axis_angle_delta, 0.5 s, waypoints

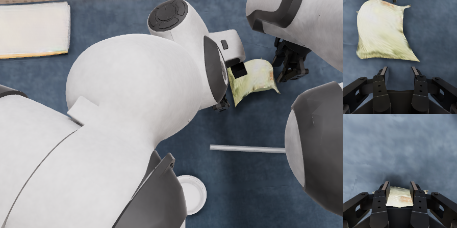R 640 -255 40, -3 12 -99, -99 -14 1, 36. L 581 -115 26, 7 -36 -93, -98 -19 0, 40. Camera 121 7 842, 45 -1 -89, -2 -100 0

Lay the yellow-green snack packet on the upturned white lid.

right position: -0.3 1.1 -0.1; rotation: 0.22 -0.92 -0.33 0.3; gripper: 3.6
left position: 0.5 -1.7 -0.1; rotation: -0.31 -0.41 -0.86 0.1; gripper: 4.0
